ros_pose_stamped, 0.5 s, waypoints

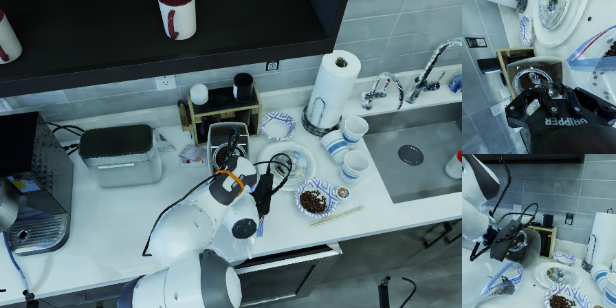R 580 139 128, 79 22 -58, -58 -3 -81, 39. Camera -53 21 1251, 53 11 -84, 21 -98 0
pose: {position: {x: 0.5799, y: 0.1386, z: 0.1283}, orientation: {x: -0.671, y: 0.581, z: -0.254, w: 0.384}}
gripper: {position: 0.0394}

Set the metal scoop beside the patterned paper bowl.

pose: {position: {x: 0.5905, y: 0.1443, z: 0.1587}, orientation: {x: -0.670, y: 0.582, z: -0.250, w: 0.386}}
gripper: {position: 0.0000}
